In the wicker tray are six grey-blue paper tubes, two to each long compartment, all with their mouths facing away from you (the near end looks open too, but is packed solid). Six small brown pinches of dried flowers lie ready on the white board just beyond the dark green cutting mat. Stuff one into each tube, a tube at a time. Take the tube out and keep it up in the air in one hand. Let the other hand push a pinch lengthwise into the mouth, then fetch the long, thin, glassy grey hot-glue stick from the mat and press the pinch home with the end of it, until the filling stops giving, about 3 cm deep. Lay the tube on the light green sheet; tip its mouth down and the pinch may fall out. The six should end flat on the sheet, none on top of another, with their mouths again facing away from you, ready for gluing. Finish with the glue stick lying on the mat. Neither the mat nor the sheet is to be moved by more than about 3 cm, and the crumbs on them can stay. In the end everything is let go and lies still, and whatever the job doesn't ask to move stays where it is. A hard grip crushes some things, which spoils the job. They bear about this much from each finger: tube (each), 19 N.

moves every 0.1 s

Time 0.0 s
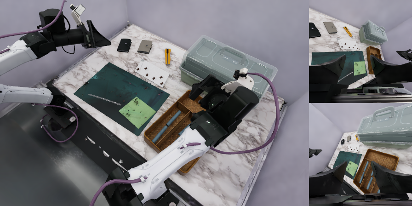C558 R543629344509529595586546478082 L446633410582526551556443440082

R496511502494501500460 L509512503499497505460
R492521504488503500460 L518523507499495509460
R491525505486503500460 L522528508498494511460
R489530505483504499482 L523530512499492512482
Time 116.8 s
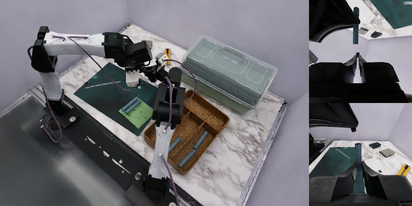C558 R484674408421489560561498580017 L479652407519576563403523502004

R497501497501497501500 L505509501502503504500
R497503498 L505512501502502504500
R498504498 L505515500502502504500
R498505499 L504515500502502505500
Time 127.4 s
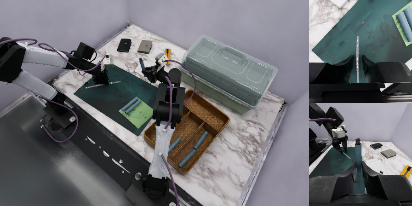C558 R484674407419488558559498581017 L434700409568572514523498403028

hold
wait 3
L499504501
L499508501
L499511502
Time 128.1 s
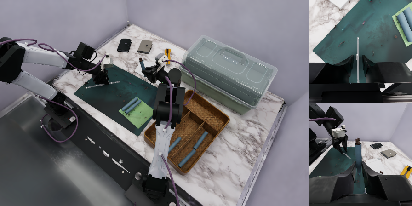C558 R484674407419488558559498581017 L434700410568572515523498403028

L499514501
L499515502
L499515502
L499513503500501501500
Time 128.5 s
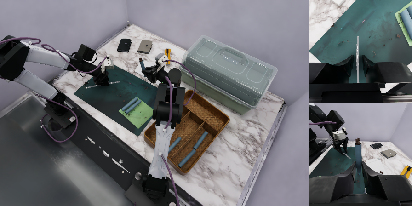C558 R484674407419488558559498581017 L434703410568572514523498403028

L499510502
L499507502
L499505501
L498505500
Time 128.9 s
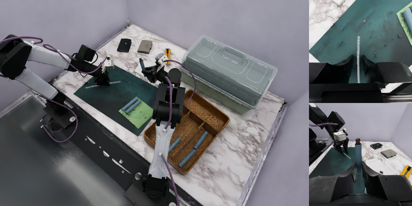C558 R484674407419488558559498581017 L434704410568572515523499403028

L498506500
L498506499
L498505499
L499503499
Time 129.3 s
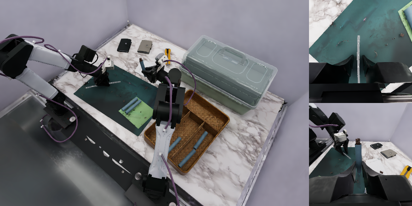C558 R484674407419488558559498581017 L434705410568572514522499403028

hold
hold
hold
hold
hold
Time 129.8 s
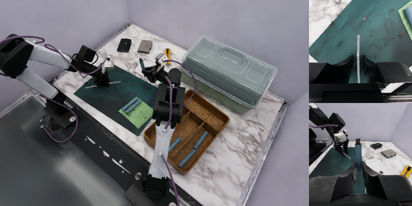C558 R484674407419488558559498581017 L434705410568572514522498402028

L500500500500500500472
L500500500500500500472
L500500500500500500482
L500500500500500500495
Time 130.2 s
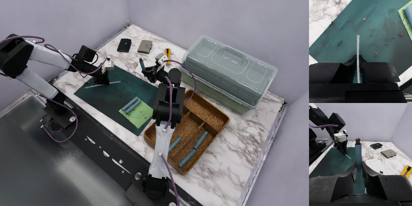C558 R484674407419488558559498581017 L434705410568572514522498402006

L500500500500500500495
L500500500500500500495
L500492500
L500485500
L500472500504504504495
L501458501509509507495
L503449504514513511495
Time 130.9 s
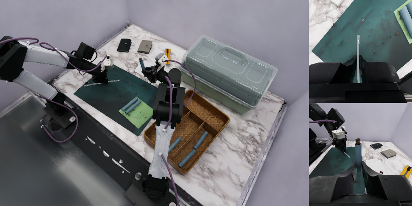C558 R484674407419488558559498581017 L434699410567573514518502402006

L501450503516516514495
L497458499516516518495
L494463497515516521495
L496463497516516521495
